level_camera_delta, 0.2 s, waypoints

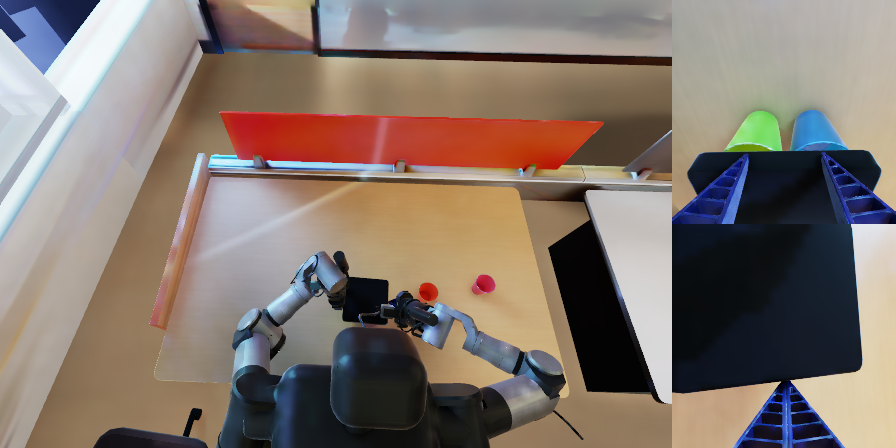R 203 1220 288, -42 81 41, 9 -41 91, 3. L 25 1219 308, 14 99 -3, 10 2 100, 64. Camera 1337, 0 89 45, 100 0 0

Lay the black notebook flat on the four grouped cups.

R489503499501499504499 L515505502501501497501
